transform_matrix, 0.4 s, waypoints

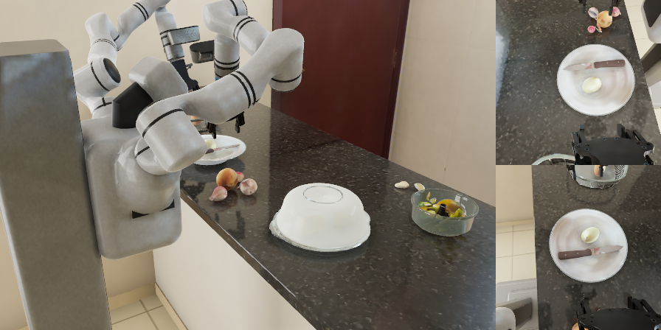R 278 92 130, 14 33 -93, 99 -14 10, 62. L 301 377 130, 9 -35 -93, -99 2 -10, 61. Camera -260 -919 523, 47 79 -40, 86 -51 0
right matrix: 0.095 0.985 0.144 0.278 0.933 -0.139 0.332 0.092 0.346 0.103 -0.932 0.130; gripper: 0.062
left matrix: -0.054 -0.995 0.087 0.301 -0.937 0.020 -0.349 0.377 0.345 -0.101 -0.933 0.130; gripper: 0.061

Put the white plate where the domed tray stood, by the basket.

done
